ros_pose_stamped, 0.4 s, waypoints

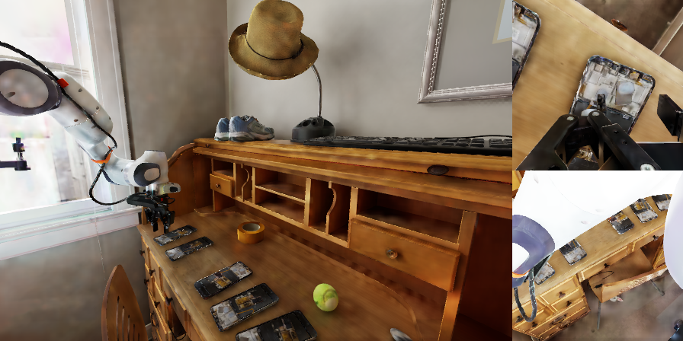R 641 192 216, 0 1 -100, -32 95 1, 51. Camera 232 -642 638, 78 60 -19, 61 -79 0
pose: {position: {x: 0.6412, y: 0.1921, z: 0.2160}, orientation: {x: 0.162, y: -0.987, z: -0.004, w: 0.000}}
gripper: {position: 0.0507}

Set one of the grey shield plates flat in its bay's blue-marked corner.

pose: {position: {x: 0.6411, y: 0.1910, z: 0.2159}, orientation: {x: 0.156, y: -0.988, z: 0.001, w: 0.000}}
gripper: {position: 0.0503}
